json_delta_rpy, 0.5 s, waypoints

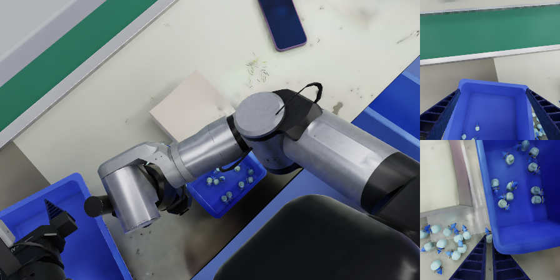R 318 -51 11, -6 -39 -92, -99 16 0, 11. L 439 211 221, 81 -14 -58, -15 -99 3, 103. Camera 160 17 1104, 17 -16 -97, -69 -73 0

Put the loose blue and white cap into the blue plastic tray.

{"right": {"position": {"x": 4.3, "y": 6.4, "z": 18.6}, "rotation": {"roll": 0.2, "pitch": -0.1, "yaw": 0.0}, "grip": 0.04}}
